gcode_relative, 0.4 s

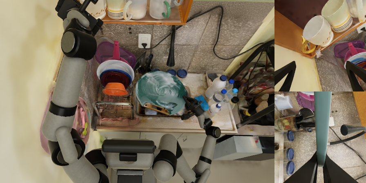R 348 -305 309, 77 64 4, 3 -11 99, 8. L 403 168 822, 89 7 -45, -25 -76 -60, 89. Camera -105 -28 1190, 48 1 -88, 3 -100 1

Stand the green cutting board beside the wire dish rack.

T1 G91 G1 X7.8 Y57.1 Z51.5 A-1.3 B-8.1 C13.7 S0.0
